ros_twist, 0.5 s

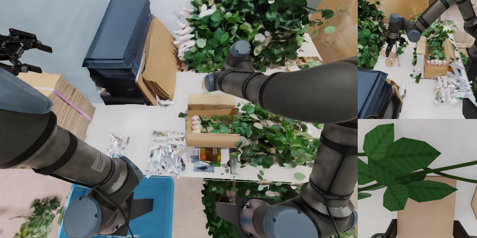R 732 -222 25, 31 0 -95, -1 100 0, 74. L 428 435 435, 7 -86 -50, -100 -9 1, 88. Camera 69 2 761, 46 4 -89, 5 -100 -3

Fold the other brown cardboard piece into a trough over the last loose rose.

right_twist: {linear: {x: -0.013, y: -0.003, z: -0.009}, angular: {x: 0.00, y: 0.10, z: -0.02}}
right_gripper: {position: 0.052}
left_twist: {linear: {x: 0.000, y: 0.000, z: 0.000}, angular: {x: 0.00, y: 0.00, z: 0.00}}
left_gripper: {position: 0.088}
